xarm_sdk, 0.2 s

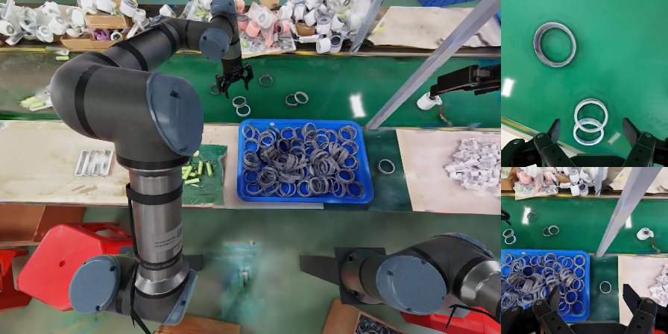R 373 -405 407, 44 0 -90, 2 -100 1, 88. L 674 64 41, -19 -8 -98, 49 -87 -2, 88. Camera 67 8 756, 37 0 -93, 0 -100 0
right.set_servo_cartesian([373.2, -404.8, 407.1, 179.4, -25.9, 1.5])
right.set_gripper_position(850)
left.set_servo_cartesian([674.1, 64.2, 41.2, -178.7, 11.9, 29.9])
left.set_gripper_position(850)

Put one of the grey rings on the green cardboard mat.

left.set_servo_cartesian([670.4, 61.4, 33.4, -179.1, 12.1, 29.9])
left.set_gripper_position(734)
